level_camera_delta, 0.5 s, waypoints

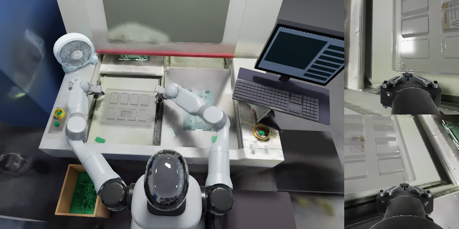R -108 1262 822, -42 81 41, 30 -30 90, 0. L -474 1260 842, 18 89 41, -6 43 -90, 0. Camera 1301, 1 88 47, 100 -1 0

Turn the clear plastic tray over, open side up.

R496489498502500500500 L504489500501501499500
